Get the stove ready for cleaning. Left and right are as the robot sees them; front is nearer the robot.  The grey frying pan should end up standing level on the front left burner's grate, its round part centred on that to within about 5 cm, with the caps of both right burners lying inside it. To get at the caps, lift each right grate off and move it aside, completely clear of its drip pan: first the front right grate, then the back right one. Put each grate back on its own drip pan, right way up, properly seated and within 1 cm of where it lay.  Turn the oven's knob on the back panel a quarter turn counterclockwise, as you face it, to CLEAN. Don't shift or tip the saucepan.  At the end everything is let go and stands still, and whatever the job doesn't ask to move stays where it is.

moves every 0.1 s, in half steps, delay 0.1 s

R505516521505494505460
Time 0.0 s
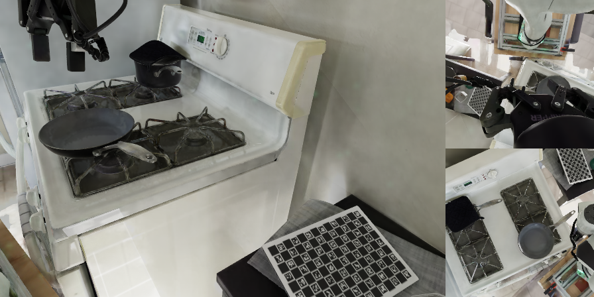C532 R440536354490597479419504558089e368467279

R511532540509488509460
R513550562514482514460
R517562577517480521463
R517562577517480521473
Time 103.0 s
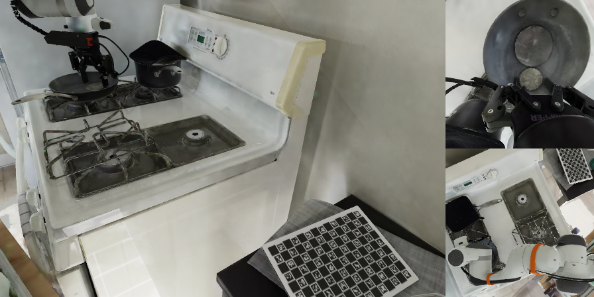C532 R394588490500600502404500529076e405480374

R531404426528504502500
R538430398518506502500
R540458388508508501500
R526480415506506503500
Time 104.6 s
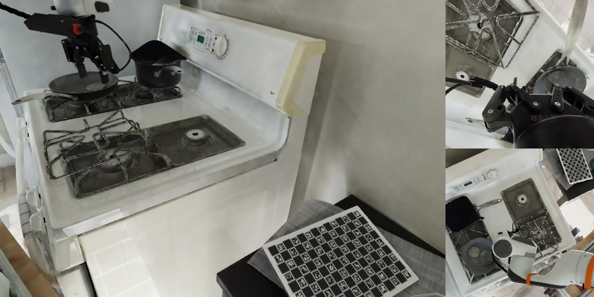C532 R413573445502600506409499542076e400456333

R524488431500508500470
R524488427500508500470
R526490417498510498473
R522490432498508498483
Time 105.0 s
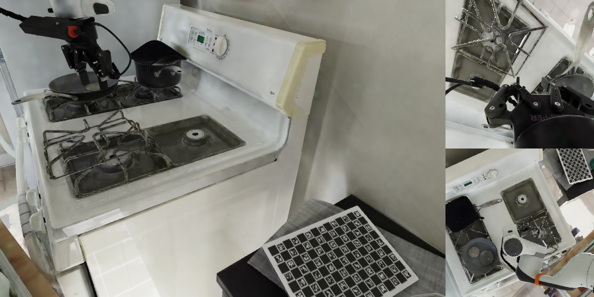C532 R417573434504600504411501546053e397454325

R520492428498508498493
R519494424497508495500
R522496414497510495500
R518494432499510496500
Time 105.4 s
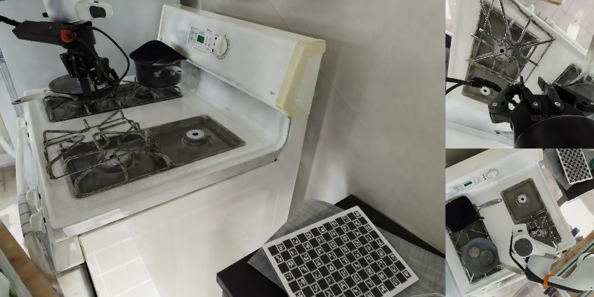C532 R420574422506600502413505549046e393453317

R520492430499510494500
R519492434499510494500
R519494436497510494500
R518492444497510494500
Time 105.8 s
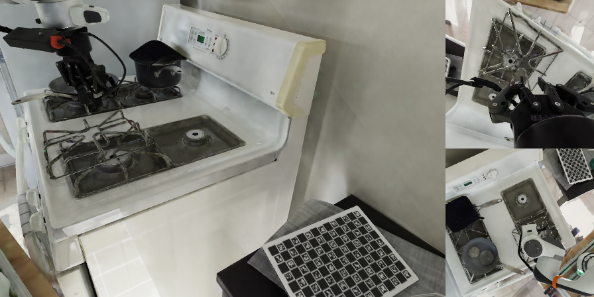C532 R422575411509600499414508551046e390454309

R516490458499510494500
R515490468499508494500
R514490476501508494500
R513490480501508494500
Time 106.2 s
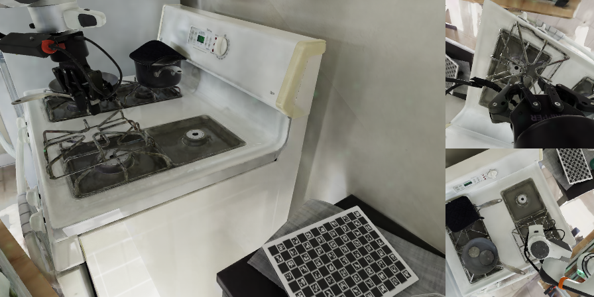C532 R423576404511599498416510553046e387454304

R512490484501508496500
R512488488501506496500
R512488488501506496500
R512488488499506496500
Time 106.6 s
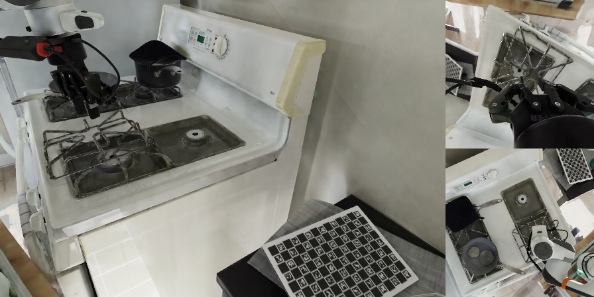C532 R424576401512599497417512554046e385455301

R511488493501506496500
R508488501500506498500
R507488505
R507488509
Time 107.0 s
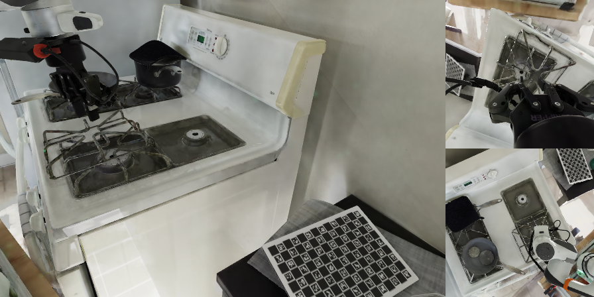C532 R425576399513599497417513554046e384455299

R507488509
R507488509
R505488509
R503490508
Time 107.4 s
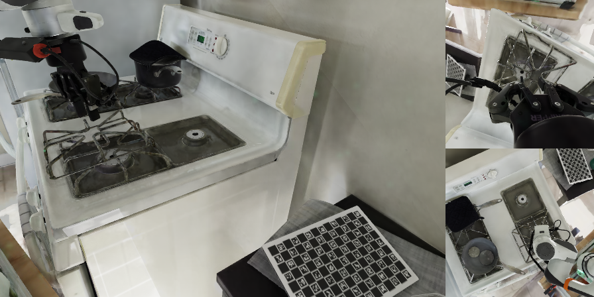C532 R426575399513599497418513556046e384456299

R499492508
R497496506
R495500503
R495502503
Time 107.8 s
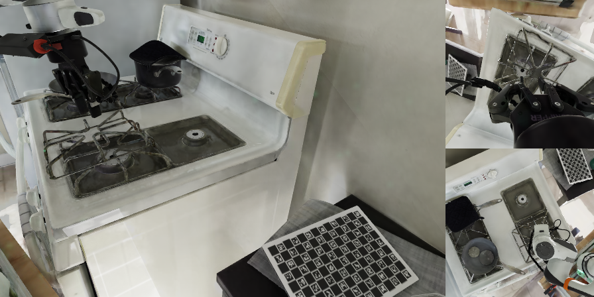C532 R426574400514599497418513556046e385455299

R496504501
R498504502
R498504502
R500504502
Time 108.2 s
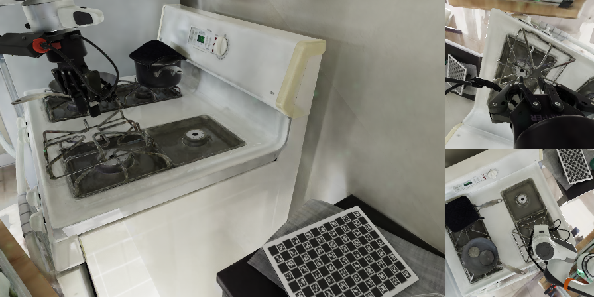C532 R426574400514599497418513556046e385455299

hold
hold
hold
hold
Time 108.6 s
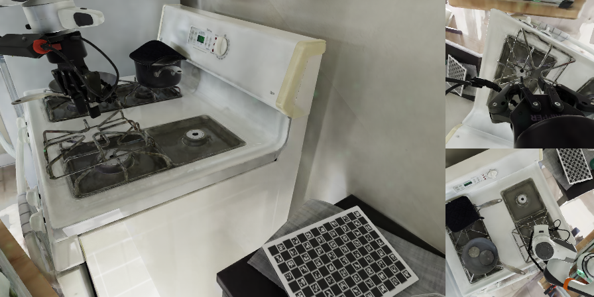C532 R425575400513599497418513556046e385455300

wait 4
R504524499
R506544499
R506550499
R508556499
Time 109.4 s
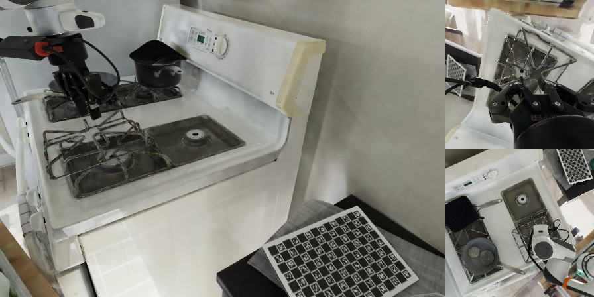C532 R426578400513599496418513556046e386455302

R510552499
R512546500
R512538500
R510530499
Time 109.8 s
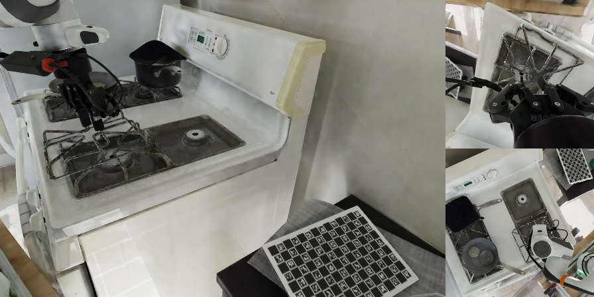C532 R426584400513599495418513556046e389454307

R508526499
R508526499
R508526497
R508526497
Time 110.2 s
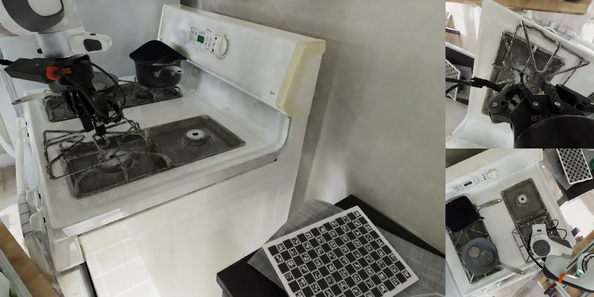C532 R427587400512599495418513556046e390454310

R506520497
R506514497
R504508499
R504506499506500497500
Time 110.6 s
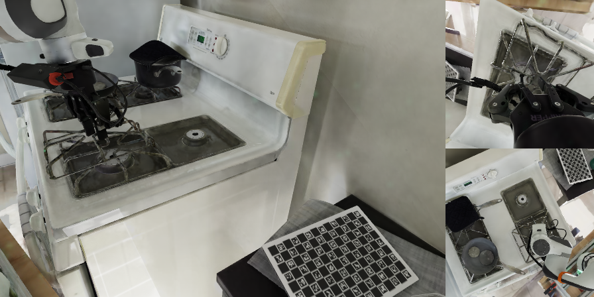C532 R427589400512599495418513556046e391453312

R504504499506500497500
R505506497
R505504495
R503500494
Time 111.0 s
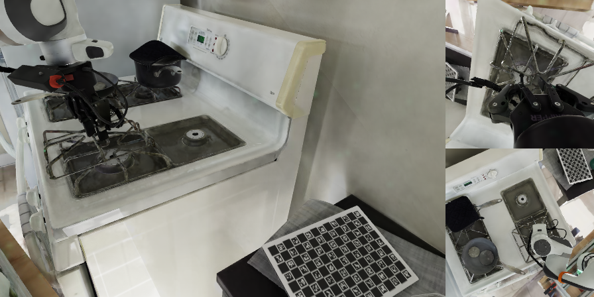C532 R427590400513599497418512556046e391453312

R503498496
R500494498
R500494498
R500494500
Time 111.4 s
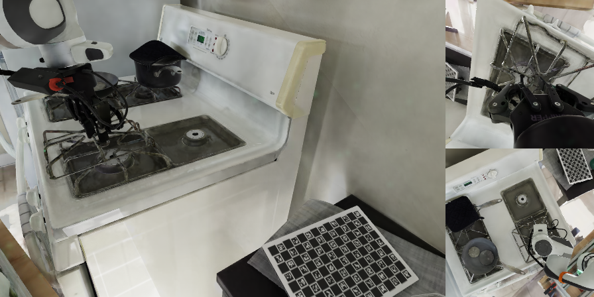C532 R428590400513599498418512556046e390453312

hold
hold
hold
hold
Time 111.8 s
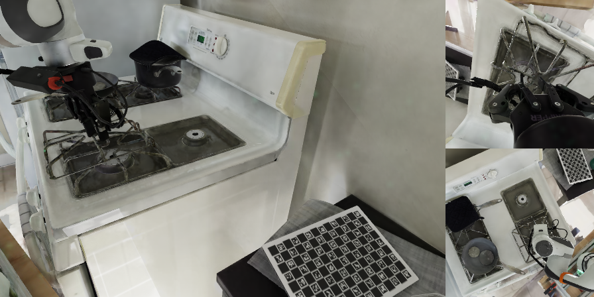C532 R428589400514599498418512556046e390454311

hold
R498502500498500502460
R498502500498500502460
R498502500498500502460
R498502500498500502467
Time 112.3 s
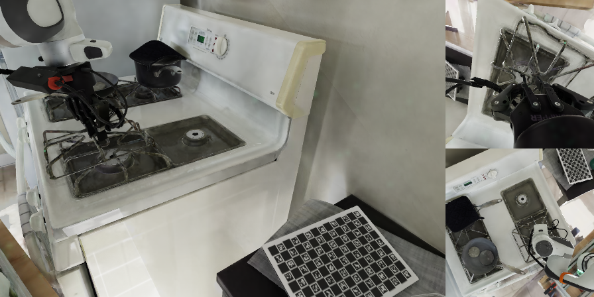C532 R428589400514599498418512556023e390454311

R498502500498500502476
R500502500498500502484
R500502500498500502484
R500502500498500502484
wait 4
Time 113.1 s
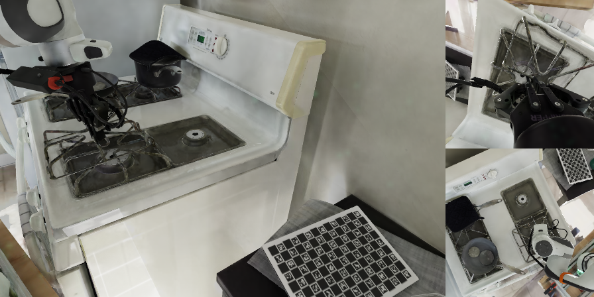C532 R428589400514599498418513556016e390454311

hold
hold
hold
hold
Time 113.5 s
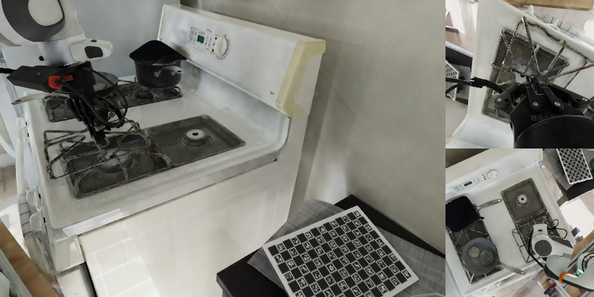C532 R428589400514599497418513556016e390454311

hold
R506472503501498504490
R511440506501498506490
R536434519501498508490
R560432535505498505490
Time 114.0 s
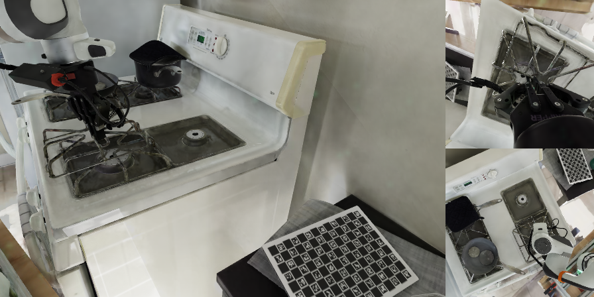C532 R429587399510599494418511556016e391453311

R576436549510498503490
R587452555508498503490
R593468557506498503490
R597478560506498503490
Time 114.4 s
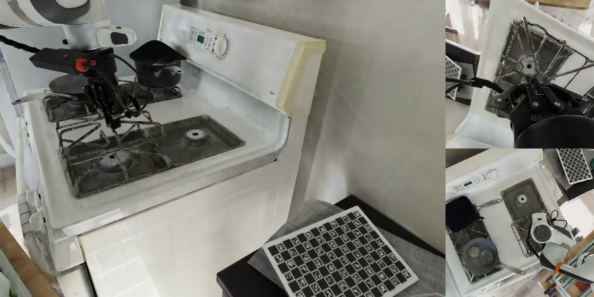C532 R440582404507600496418508556016e395453314

R577482553
R577482553506496501490
R581480558506496501490
R590478561506496499490
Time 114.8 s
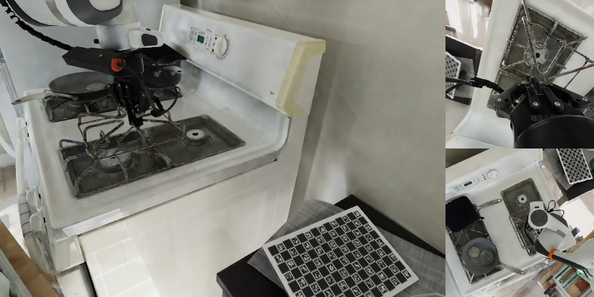C532 R451584409504600496417505556016e401454323

R577474555506498499490
R579474555506498499490
R581474556506496501490
R586472561506496501490
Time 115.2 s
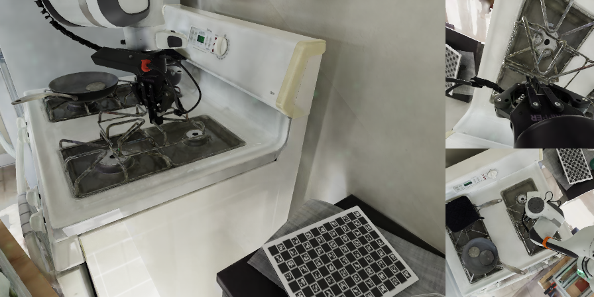C532 R463585414503600496417504556016e408456330

R573472553506498501490
R577472557506498501490
R579472559506498501490
R584470562508496501490
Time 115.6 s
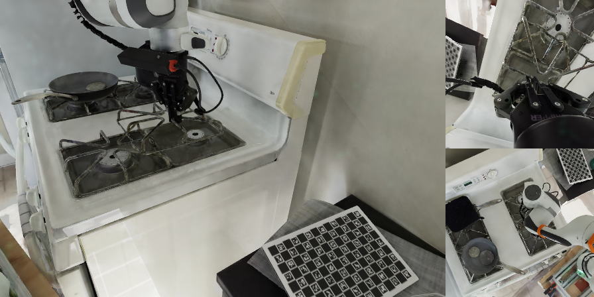C532 R474586418501600496417503556016e415458337

R573468557508498499490
R564480551508498499490
R550488545506498499490
R541494542506498499490
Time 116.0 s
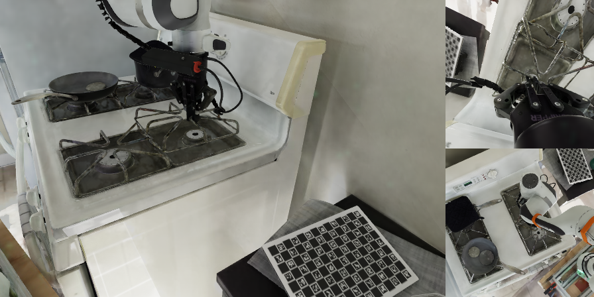C532 R483588423499600497417501556016e420462343

R535492539506498499490
R526482534508498499490
R518478531508498497490
R511474526508498497490
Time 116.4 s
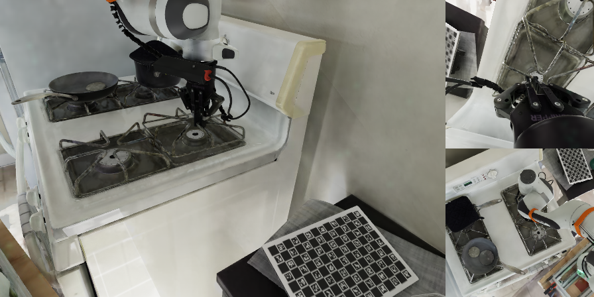C532 R487593424498600496417501556016e424465347

R507474525509498495490
R505476523509498495490
R505478525511498495490
R505478525511498493490
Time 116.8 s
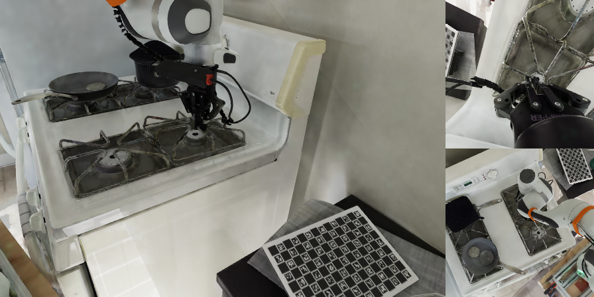C532 R487595424497600495417500556016e425466348

R506476527511498493490
R507474525511498493490
R505474525511498493490
R505474523511498493490
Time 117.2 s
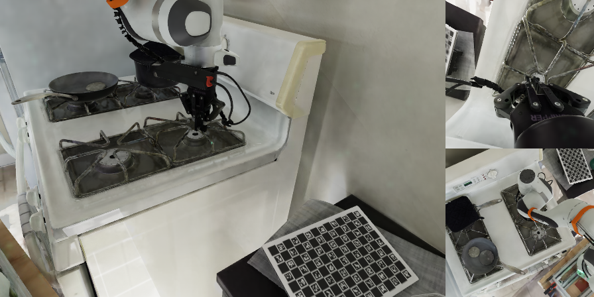C532 R487596424497600495417500556016e426466348

R505472523511498493490
R505472523509498493490
R505472523509498493490
R503472521509498495490
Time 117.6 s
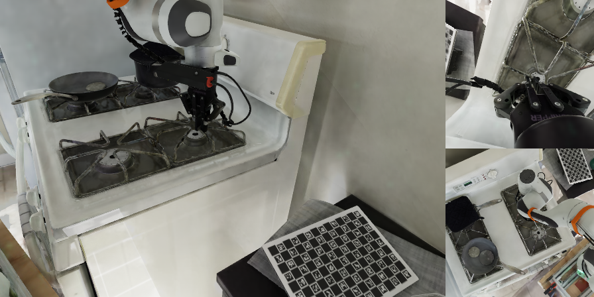C532 R488596425498600496417500556016e426466348

R500474516506498497490
R495476509
R495480503
R496488499
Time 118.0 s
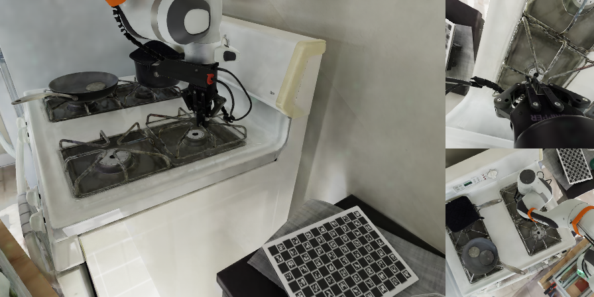C532 R488593428500600499416500555016e425466348

R497496495
R495502493
R495506491
R495504493
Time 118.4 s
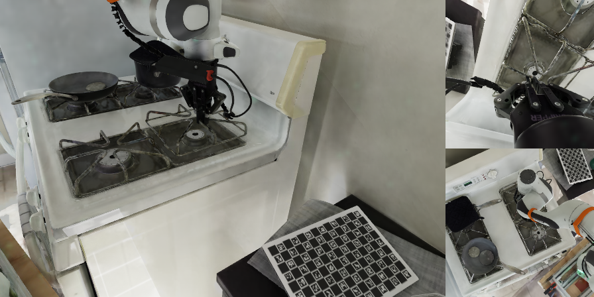C532 R488592428500600500416500555016e424465347

R499502496
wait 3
R499506496
R497512494
R497514494
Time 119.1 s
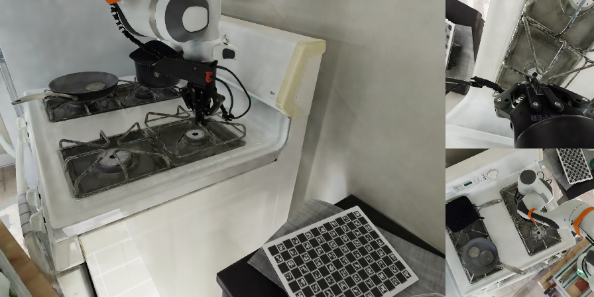C532 R487593427499600499416500555016e424465347

R497518494500502498490
R499520496
R500520500
R504522503
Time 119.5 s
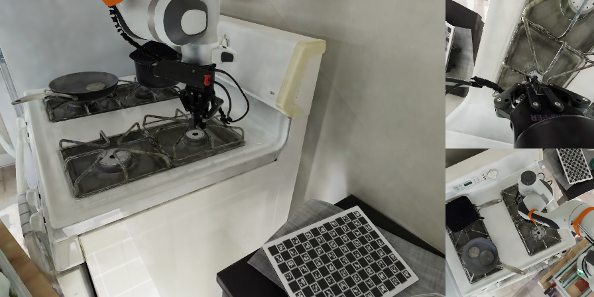C532 R486595425499600498416500555016e424465347

R505524505
R507520507
R507518507
R507518507
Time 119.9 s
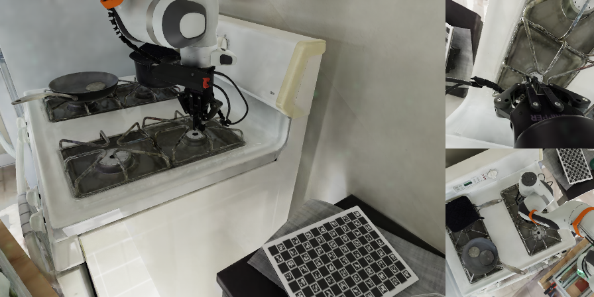C532 R486595425499600499416500555016e424465347

R507516507
R507516507
R507514507
R507510505500502498514
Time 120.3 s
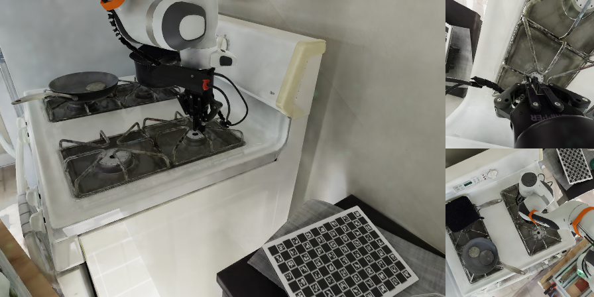C532 R486597426499600499416500555016e425465347

R505506505
R504506503
R504502503500502500496
R504500503500502500490
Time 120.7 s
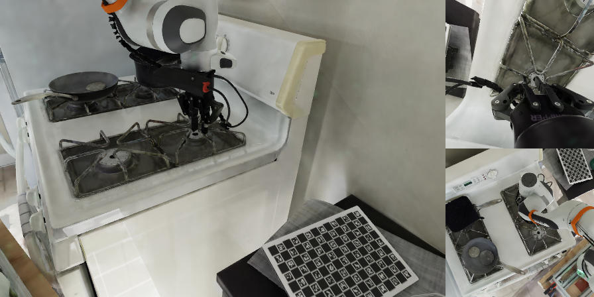C532 R486597426500600500417500556028e425466348

R502502500498500500492
R498504500
R498504498
R498506498
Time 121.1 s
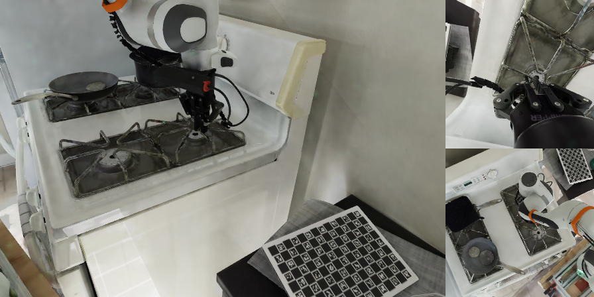C532 R487597426500600500417500556020e425466348

R498506498
R498504498
R498504498
hold
hold
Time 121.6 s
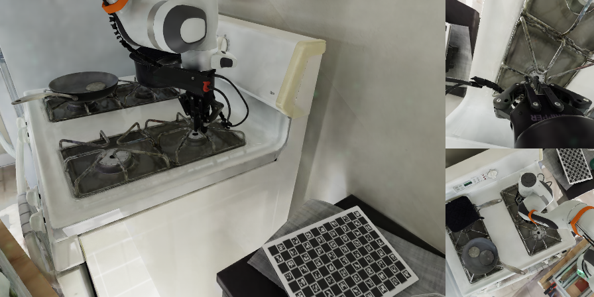C532 R487598427500600500417500556020e425466348

hold
hold
hold
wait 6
R500470498500500500526
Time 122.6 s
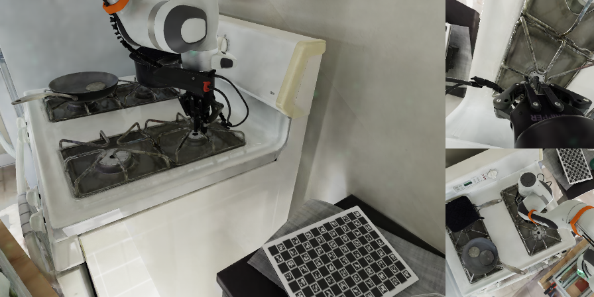C532 R487598426500600499417500556020e425466348

R500442498500500500526
R497404506509504491517
R494374513519506482508
R488372516526508473500
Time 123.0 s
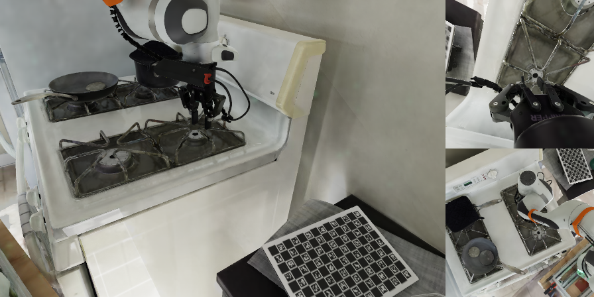C532 R488589429502600501418501557039e422464345

R480382515533510468500
R476400515537512465500
R476412515539512463500
R476418515539512463500
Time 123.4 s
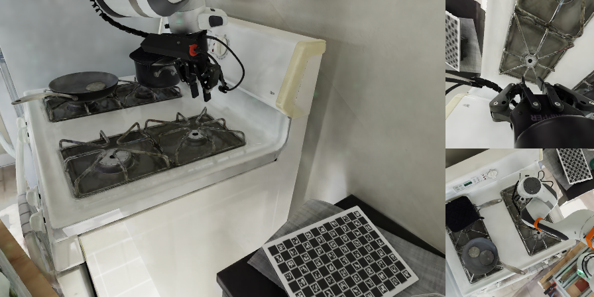C532 R487573433519597515422506562039e414458336

R477420517541512463500
R479424523541512463500
R478428527541510463500
R479434535543510466500
